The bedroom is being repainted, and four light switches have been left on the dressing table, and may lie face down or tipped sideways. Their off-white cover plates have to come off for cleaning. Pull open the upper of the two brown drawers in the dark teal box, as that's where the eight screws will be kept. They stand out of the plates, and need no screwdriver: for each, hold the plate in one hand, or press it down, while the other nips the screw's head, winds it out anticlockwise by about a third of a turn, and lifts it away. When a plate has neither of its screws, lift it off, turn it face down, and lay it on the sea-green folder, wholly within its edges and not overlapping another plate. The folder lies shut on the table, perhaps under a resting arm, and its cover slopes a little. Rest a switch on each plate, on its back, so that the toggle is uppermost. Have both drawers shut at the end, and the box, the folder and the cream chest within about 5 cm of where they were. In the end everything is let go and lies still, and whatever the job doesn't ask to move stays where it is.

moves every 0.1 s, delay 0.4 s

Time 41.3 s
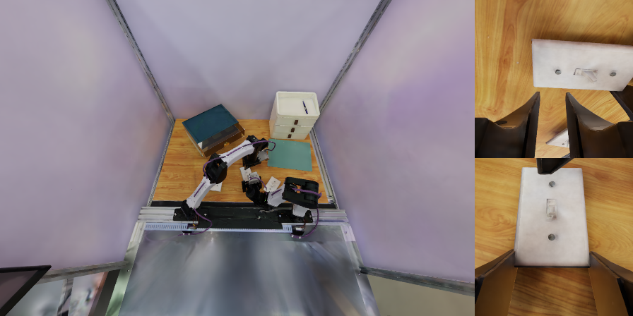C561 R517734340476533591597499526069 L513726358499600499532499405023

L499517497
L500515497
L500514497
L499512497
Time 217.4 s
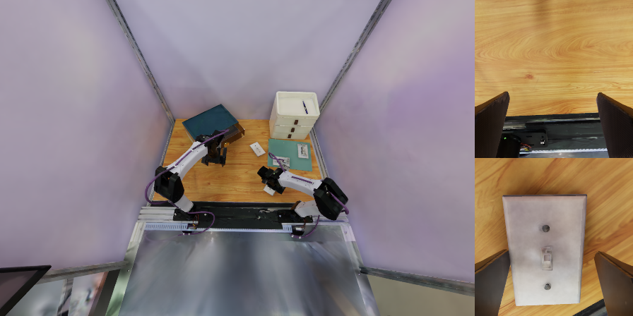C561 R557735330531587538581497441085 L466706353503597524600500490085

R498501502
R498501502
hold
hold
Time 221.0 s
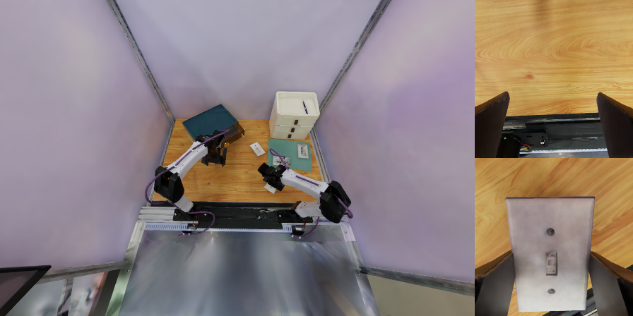C561 R556726331530587539581499441069 L466706353503597524600500490085

R461502519500478500490
R466504515500481500490
R462504517500478501490
R459503517499476502490
R463503515499479502490
R457504516499477502490
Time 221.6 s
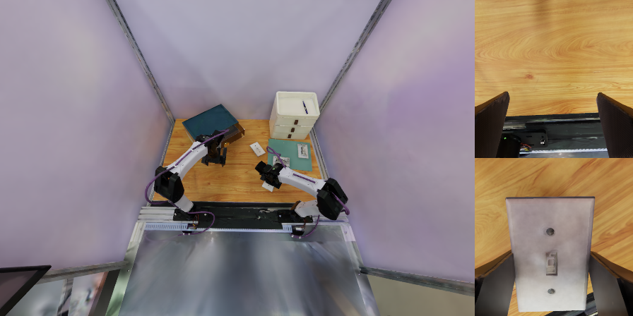C561 R551725335526587542587498450069 L466706353503597524600500490085

R455504516499475502490
R460504514499478502490
R456504515499476503490
R454504516499474503490
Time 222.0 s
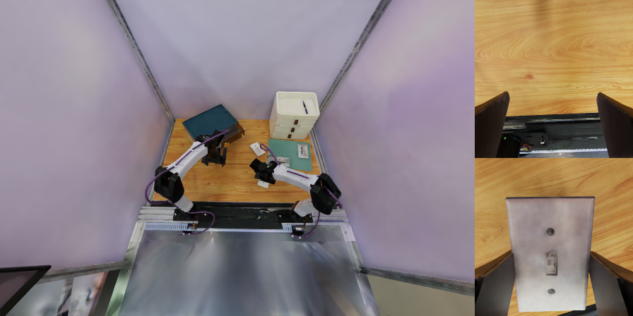C561 R542725340518587547595498468069 L466706353503597524600500490085

R459504513499478503490
R455506515500476503490
R458507513500477503490
R461507512500479503490
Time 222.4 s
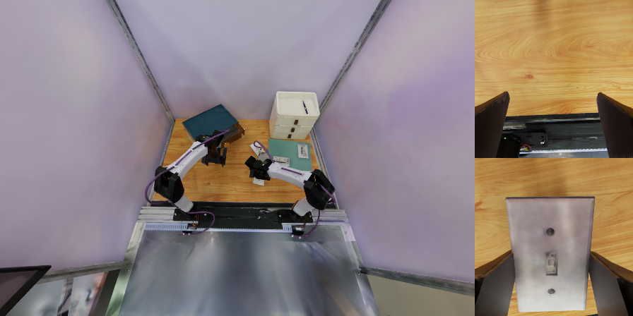C561 R532725345510587548599497486069 L466706353503597524600500490085

R463511511500480504490
R467513508500481504490
R469514507500482504490
R473511505500486504490
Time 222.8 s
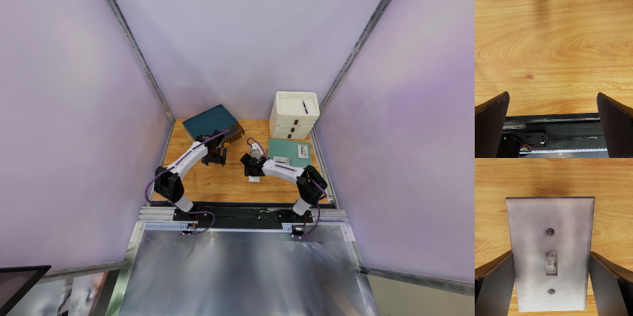C561 R525726349502588548600496502069 L466706353503597524600500490085

R477510504501489504490
R480509503501491505490
R482511502501492505490
R484514500500493504490
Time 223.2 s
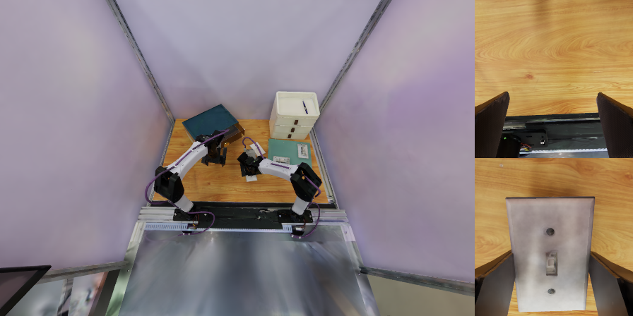C561 R519730351496588547599496516069 L466706353503597524600500490085

R487514499500494504490
R489517497499495503490
R491518496499495503490
R492518495498496502490
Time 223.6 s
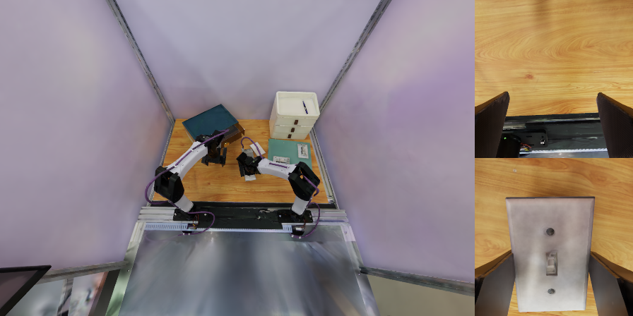C561 R517730353493588548598497520069 L466706353503597524600500490085

R493517494498496502490
R493514495498496502490
R493513495499496502490
R493513495499496502490
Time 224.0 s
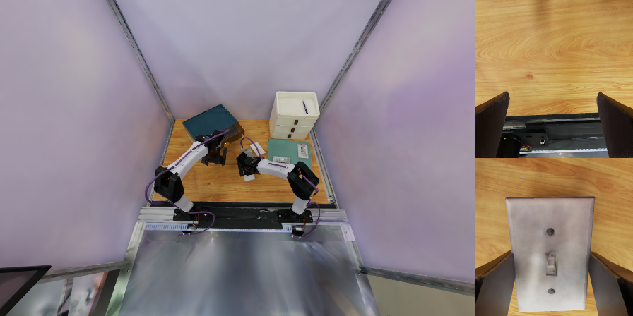C561 R516731354491587549598498521069 L466706353503597524600500490085

R494513495498496502490
R494511495498496501490
R494506497499497501490
R495502498
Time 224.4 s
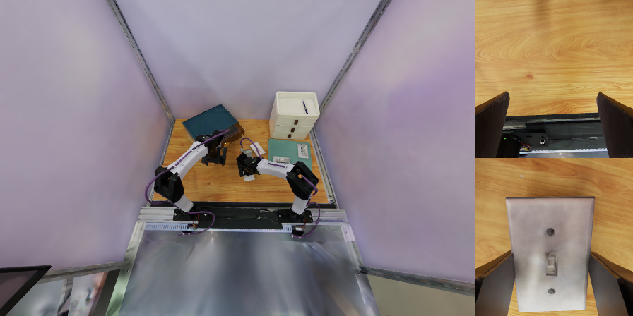C561 R516732354491587548598498522069 L466706353503597524599500490085

R498500499
hold
hold
hold
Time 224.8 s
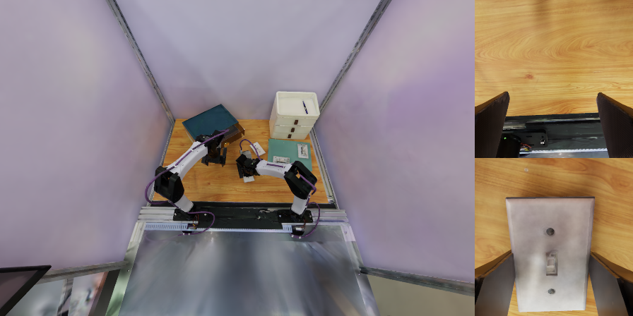C561 R514735352488588547597500525069 L466706353503597524599500490085

R502499500
R502499500
hold
hold
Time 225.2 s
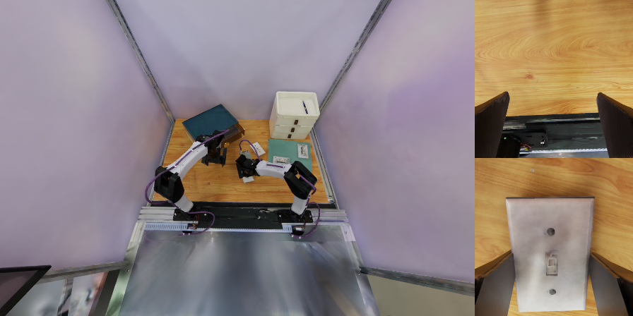C561 R514736352488587547597500525069 L466706353503597524599500490085

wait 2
R502499500500501500517
R502499500500500500517
R501499500500500500515
R501499500
R501494500
R502489500
R501480500
